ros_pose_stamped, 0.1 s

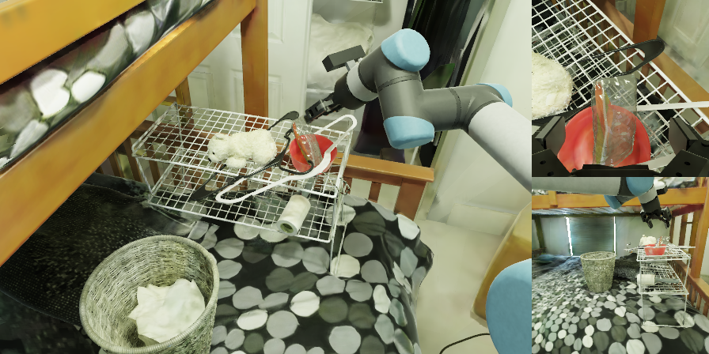R 783 -50 499, 65 7 -76, 10 -99 0, 84. Camera 144 470 989, 66 -38 -65, -50 -87 0
pose: {position: {x: 0.7829, y: -0.0500, z: 0.4990}, orientation: {x: -0.936, y: -0.047, z: -0.349, w: 0.018}}
gripper: {position: 0.0840}

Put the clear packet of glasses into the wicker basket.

pose: {position: {x: 0.7918, y: -0.0484, z: 0.4872}, orientation: {x: -0.935, y: -0.051, z: -0.349, w: 0.019}}
gripper: {position: 0.0740}
